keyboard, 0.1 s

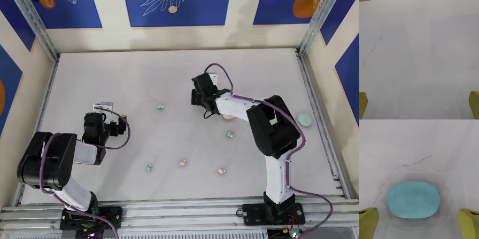R 100 911 645, 3 75 67, 100 0 -3, 75. L -292 905 551, 1 46 89, 99 9 -6, 93. Camera 959, -1 86 51, 100 2 0

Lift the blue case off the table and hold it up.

R> x1
